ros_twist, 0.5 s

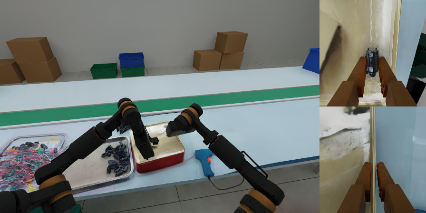R 632 -78 78, 48 15 -87, 30 -95 0, 6. L 506 53 82, 9 -25 -96, -95 -31 0, 12. Base. Camera 55 0 628, 84 2 -55, 2 -100 0

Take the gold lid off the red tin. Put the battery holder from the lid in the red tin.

right_twist: {linear: {x: 0.000, y: -0.005, z: 0.016}, angular: {x: -0.02, y: 0.01, z: 0.00}}
right_gripper: {position: 0.000}
left_twist: {linear: {x: -0.002, y: 0.004, z: 0.033}, angular: {x: 0.02, y: 0.00, z: 0.00}}
left_gripper: {position: 0.000}
cmd_vel: {linear: {x: 0.000, y: 0.000}, angular: {z: 0.000}}
